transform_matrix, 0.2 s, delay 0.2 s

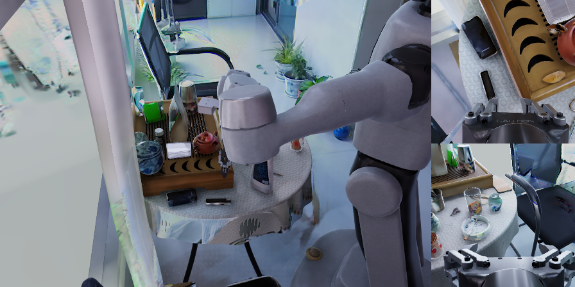R 296 -322 150, 77 23 -59, 28 -96 -1, 101. L 391 242 97, 10 -2 -100, 35 -94 5, 38. Camera -102 963 867, 47 -64 -61, -81 -59 -1
right matrix: 0.569 0.280 0.773 0.296 0.159 -0.960 0.231 -0.322 0.807 -0.009 -0.590 0.150; gripper: 0.101
left matrix: 0.932 0.350 0.097 0.391 0.353 -0.935 -0.016 0.242 0.085 0.050 -0.995 0.097; gripper: 0.038

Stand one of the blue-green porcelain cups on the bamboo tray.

left matrix: 0.982 0.163 0.095 0.408 0.166 -0.986 -0.028 0.193 0.089 0.043 -0.995 0.113; gripper: 0.039
